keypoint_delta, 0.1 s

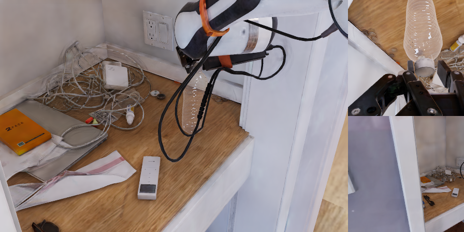R 54 513 939, -20 87 46, -91 0 -41, 39. Camera 704, 0 58 82, 100 0 0

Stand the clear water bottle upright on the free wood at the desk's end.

R501497497539499518463500484
